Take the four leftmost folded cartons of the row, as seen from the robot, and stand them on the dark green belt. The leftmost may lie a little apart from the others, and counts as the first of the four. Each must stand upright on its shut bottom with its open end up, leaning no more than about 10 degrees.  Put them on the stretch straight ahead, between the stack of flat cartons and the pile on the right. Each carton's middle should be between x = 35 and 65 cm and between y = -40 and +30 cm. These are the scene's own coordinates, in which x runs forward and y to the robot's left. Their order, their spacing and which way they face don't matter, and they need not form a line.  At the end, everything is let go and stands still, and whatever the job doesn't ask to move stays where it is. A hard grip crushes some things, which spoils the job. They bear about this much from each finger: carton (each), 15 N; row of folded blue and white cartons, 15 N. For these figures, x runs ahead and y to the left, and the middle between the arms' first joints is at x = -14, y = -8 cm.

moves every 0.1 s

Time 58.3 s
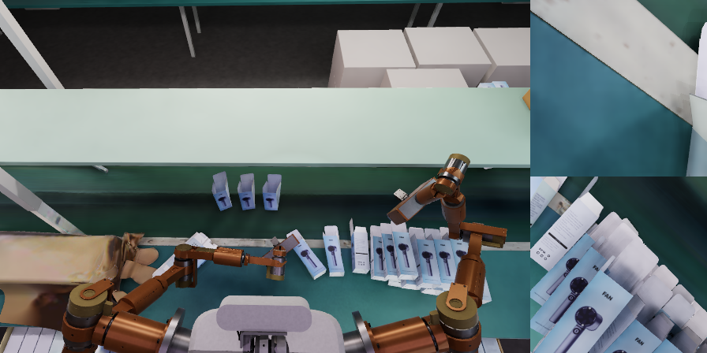C556 R607734372501596528579482559084e652734351 L508820370504592539581474553084e422762344

L501467484e505487512
L517467490492503494500
L530476488483506488500
L534481488481506487500
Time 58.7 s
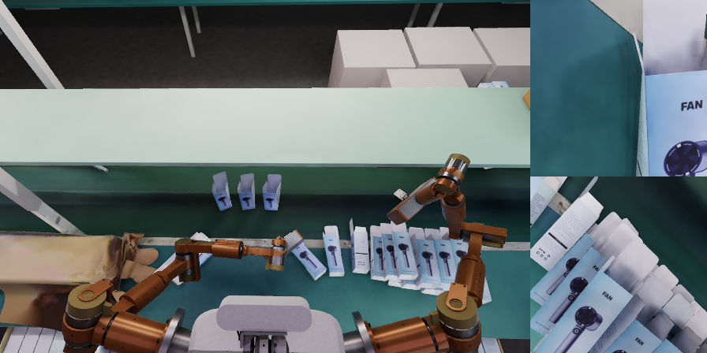C556 R607734372501596528579482559084e652734351 L516808364515596522580475554084e423758348

L534484489481506487500e502487512
L534486489480506486500e501486513
L535484490480506486500
L519491496490503493500
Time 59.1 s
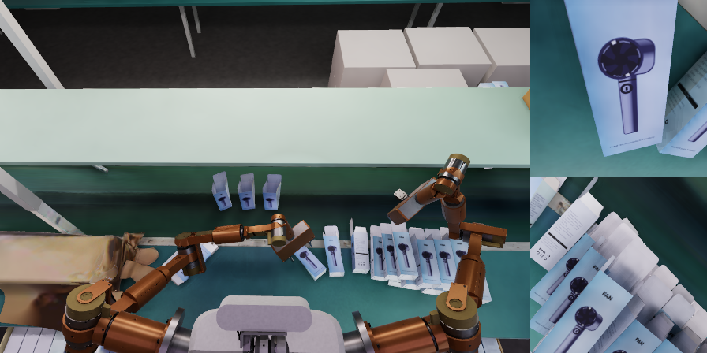C556 R607734372501596528579482559084e652734351 L530802360534594493580475554084e424754351

L504498499
hold
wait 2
L506513498500498500495
L511526495500496500495
